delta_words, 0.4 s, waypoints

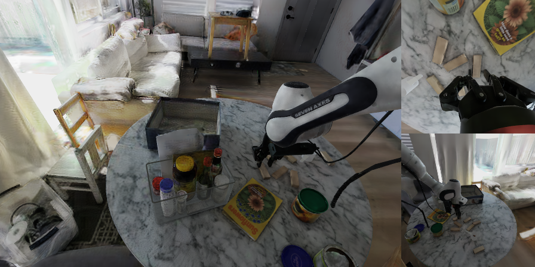R 295 563 529, 1 100 0, -99 1 -13, 43. Camera 600, 4 63 78, 100 -7 0

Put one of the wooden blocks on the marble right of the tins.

R down 16 away 3 tipaway 0 close 1
